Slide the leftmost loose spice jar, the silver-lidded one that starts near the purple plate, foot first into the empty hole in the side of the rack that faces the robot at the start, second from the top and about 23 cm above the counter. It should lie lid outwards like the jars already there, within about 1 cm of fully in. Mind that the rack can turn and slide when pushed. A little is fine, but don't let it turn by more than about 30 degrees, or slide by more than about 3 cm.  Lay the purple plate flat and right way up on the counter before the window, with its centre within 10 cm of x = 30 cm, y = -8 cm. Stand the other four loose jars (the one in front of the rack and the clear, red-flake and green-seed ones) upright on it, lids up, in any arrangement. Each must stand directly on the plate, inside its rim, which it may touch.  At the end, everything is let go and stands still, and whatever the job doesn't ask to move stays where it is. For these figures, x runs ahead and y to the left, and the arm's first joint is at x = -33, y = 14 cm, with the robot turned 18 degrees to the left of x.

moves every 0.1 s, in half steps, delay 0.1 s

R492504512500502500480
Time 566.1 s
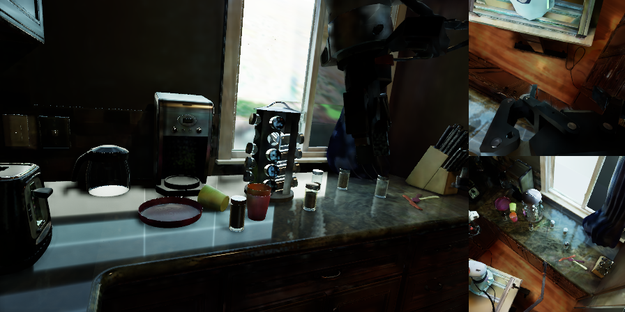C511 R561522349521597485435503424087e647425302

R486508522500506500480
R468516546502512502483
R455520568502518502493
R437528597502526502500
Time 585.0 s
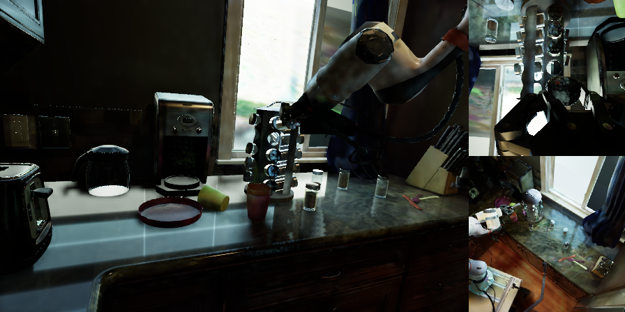C511 R546514449480547586403501477043e630422332

hold
R500510506
R498522510
R496542518
R494560526500498500490
R490568536
R484568544
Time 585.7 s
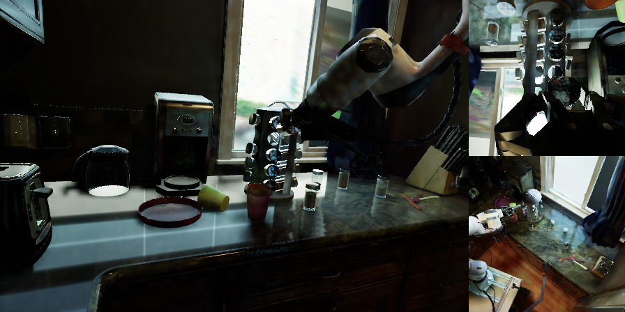C511 R547519450480547586403501477043e628423334

R478554550
R472542552498496504490
R472528552
R474520550
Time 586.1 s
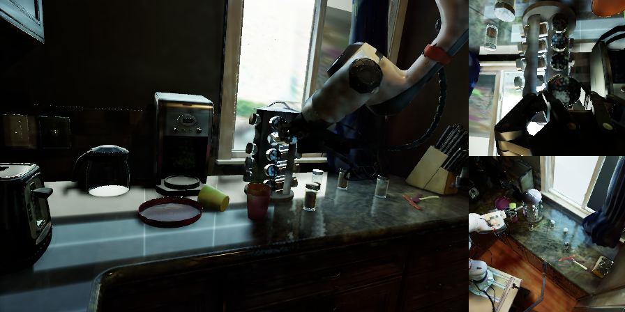C511 R546526455480547586403502477043e621424338

R478514542
R482512534
R486512524
R490512516
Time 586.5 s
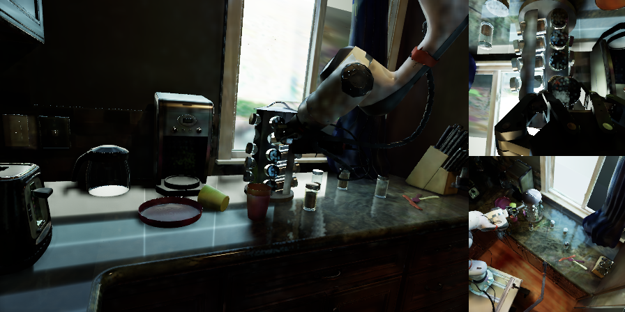C511 R544527460479547586403501476043e616426341

R492510512
R494508510
R494508510
R494508510
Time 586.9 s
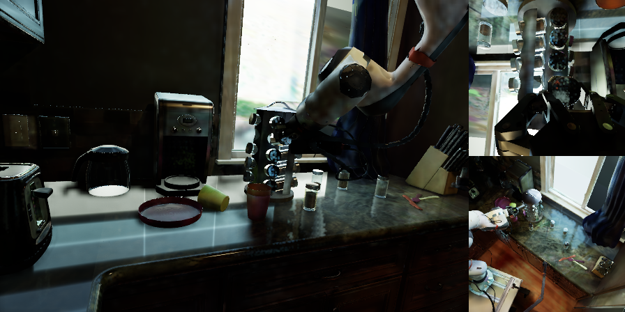C511 R544527460479547586403501476043e615426342

R496508510
R496506508
R496504504
R496502500
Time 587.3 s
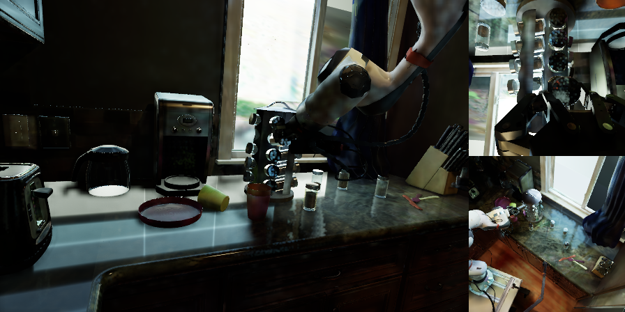C511 R544528462478548585403500475043e614426343

R496500498
R498498496
R500498496
hold
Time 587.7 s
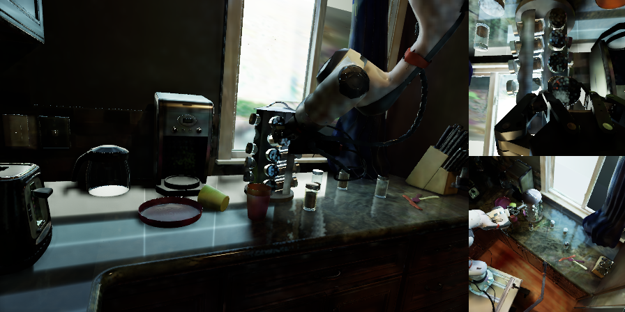C511 R543529462478548585403500475043e614427343

hold
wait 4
R498498500502504500490
R494496502502506498490
R494498508502506498490
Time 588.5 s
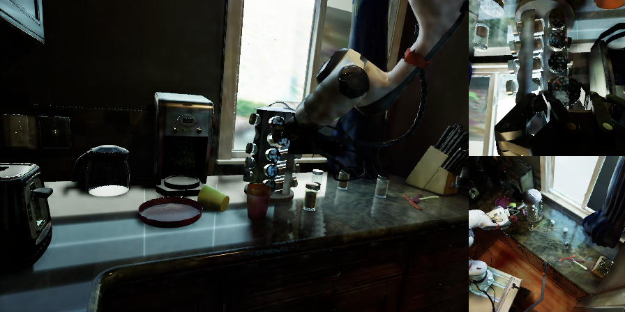C511 R543529461478548585403500475043e614427343

R494498516502506498490
R496500522502504498490
R496502528502504496490
R496504532502504496490
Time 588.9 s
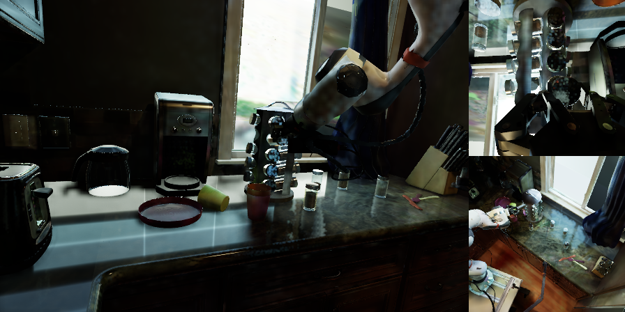C511 R542528462478548585403499476043e613427344

R496506534
R496506534
R496506530
R496506524
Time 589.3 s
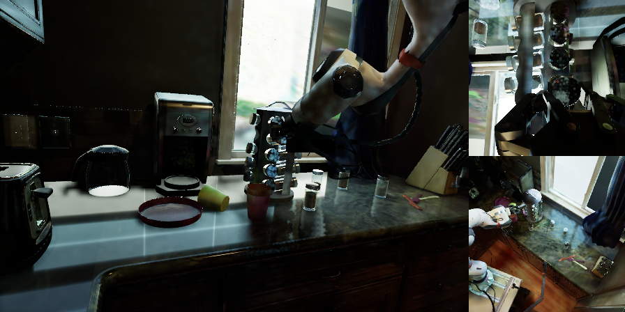C511 R542528465479547586403499476043e612428345

R496508516
R496506512
R496506508
R496506508
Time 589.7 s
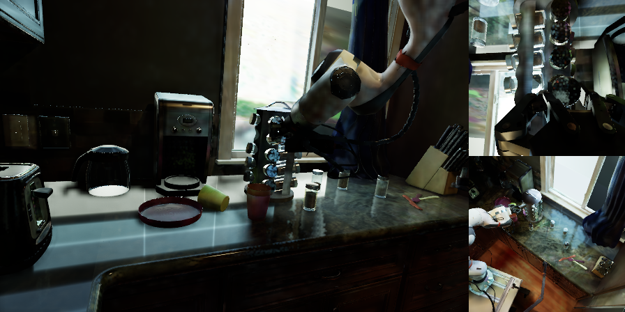C511 R542528467479547586403500477043e611428346

R498506508
R498506506
R500506506
R502504504
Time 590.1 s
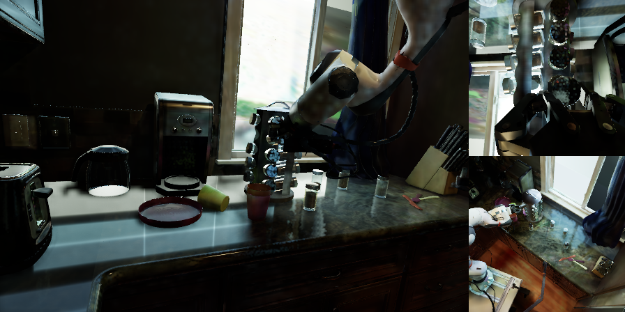C511 R541528468480547586403500477043e610429346

hold
hold
hold
hold
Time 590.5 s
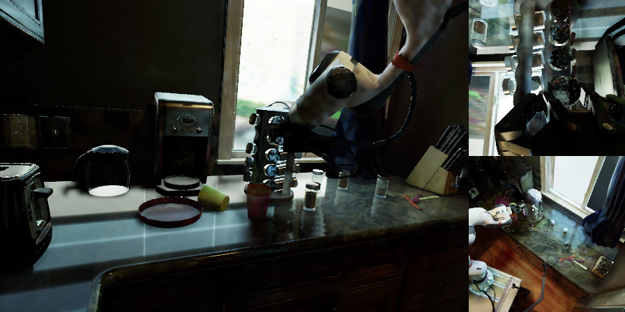C511 R541529468480548586403500477043e609429347

hold
R500498496
R500498496
R500498496
R500498496
R498500506
R496502518
R492504530
R490506540
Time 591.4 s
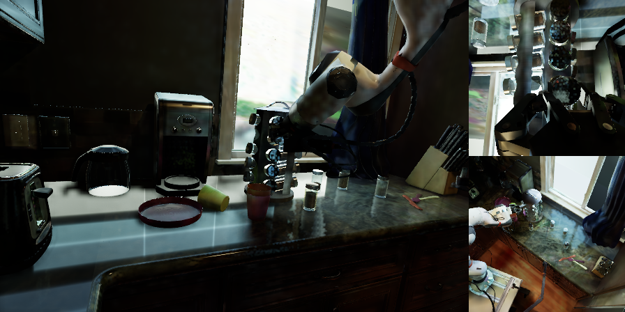C511 R541529469480548586403501477043e609429347

R486510546
R486514550
R486514552
R486514552
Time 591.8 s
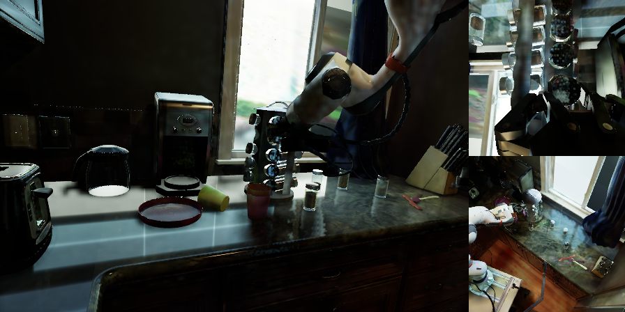C511 R540529473480547586403501477043e606431350

R488512544
R490510536
R494508526
R496506518
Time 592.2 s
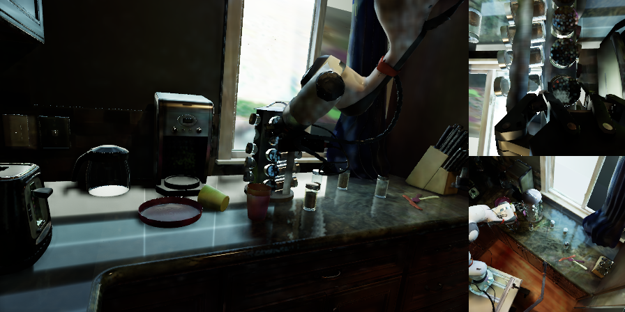C511 R539530478481547586403503477043e603433352

R498506512
R498504510
R500506510
R500506510
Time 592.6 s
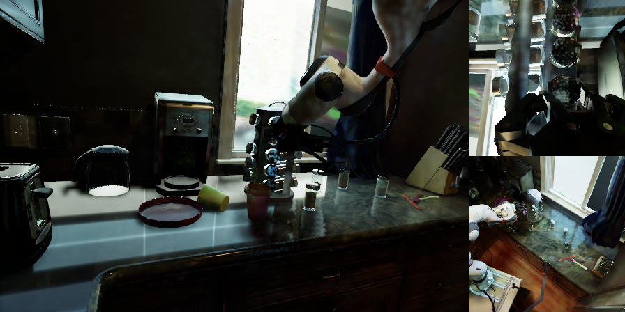C511 R539530479480547586403503476043e603434353

R500506508
R498504506
R496504504
R498504504
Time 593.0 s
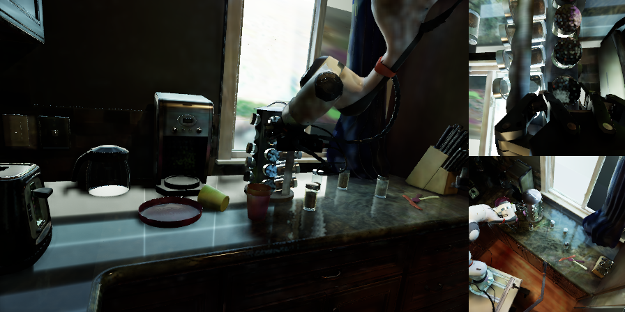C511 R539530480480548586403500477043e603434354

R500502504
hold
R504502502
R504502502
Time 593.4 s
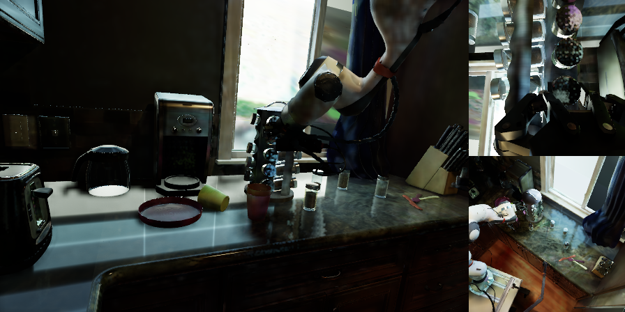C511 R538530480480548586403500477043e602435354

R504502502
R504502502
R504502502
R504502502
R504502502500502500516
R504502502500502500516
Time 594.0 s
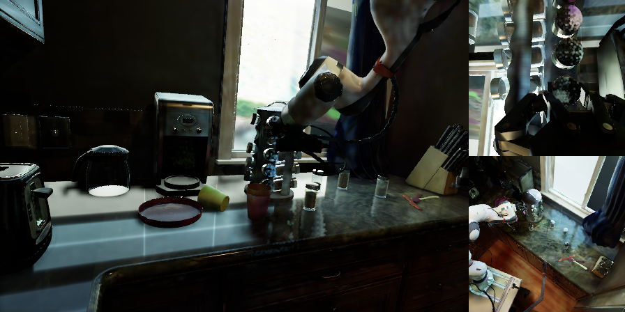C511 R538530480480548586403500477043e602435354

R504502502500502500516
R502500500500500500511
R494494478
R492488460
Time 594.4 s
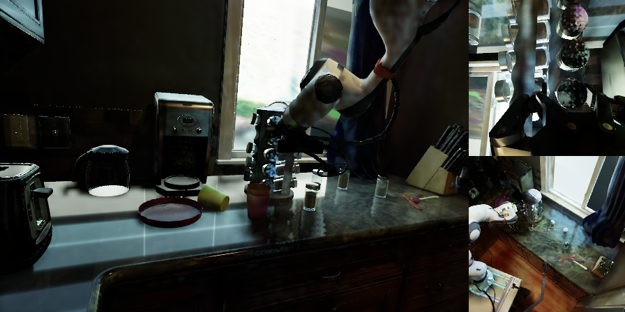C511 R540532481481548586402501478059e602435355

R495482434
R499478408
R501474390
R501472380
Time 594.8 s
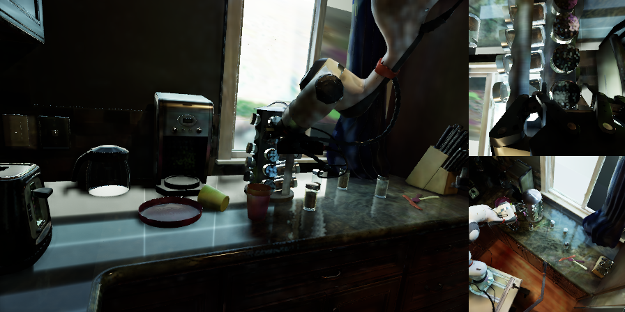C511 R539532478480548585403501477059e603434353

R493480384490508502500
R485488392478514504500
R469500406466520504472
R473502430472516502472
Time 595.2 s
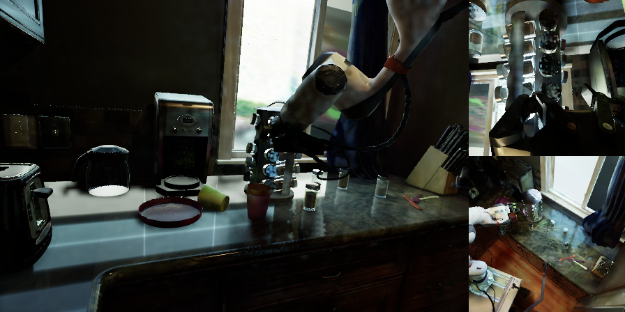C511 R536531465481552584402497480059e607430347

R463512436466516502475
R474512448472510502485
R460520446464514502494
R466518454472510502500
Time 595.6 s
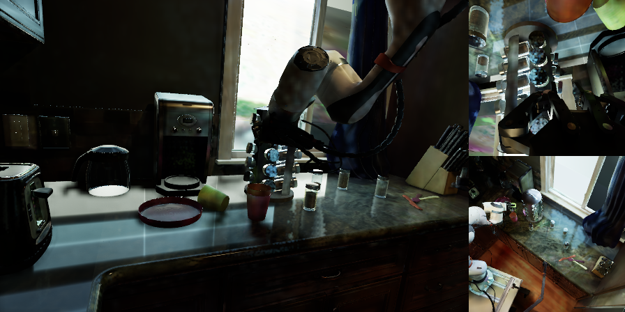C511 R530532458487563576401491491031e607429346

R450528450464514502500
R460522460472510500500
R442528459462514502500
R430532455454518504500
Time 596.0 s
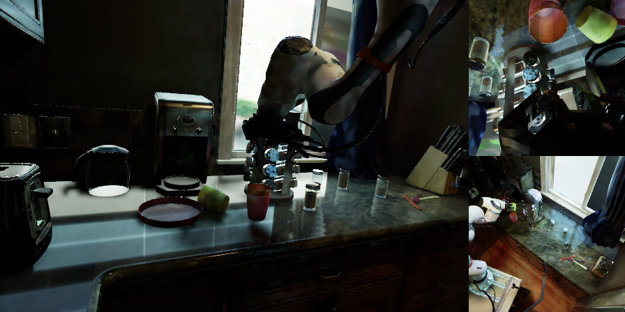C511 R524535453490575566401486501031e605430346

R414538449444524506500
R404542445440524507500
R400546445440524509500
R400550449438524509500
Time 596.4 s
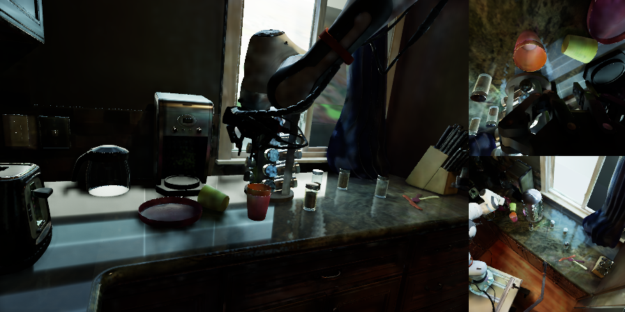C511 R512541445494590543403484520031e599434349

R404556453438524511500
R406558455436524511500
R400574453450518510500
R394588451464510508500
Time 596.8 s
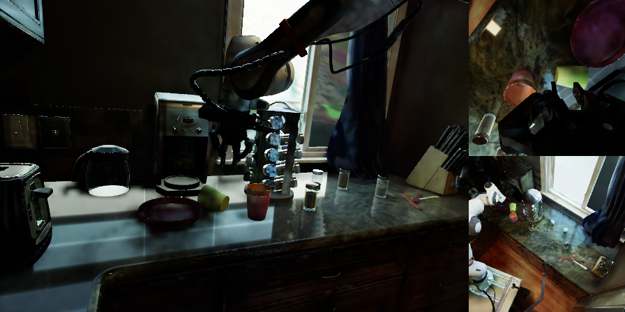C511 R500549438493598516409487539031e591442356

R398598449478504504500
R408602449486500502500
R426586457490500502500
R438566467494500502500
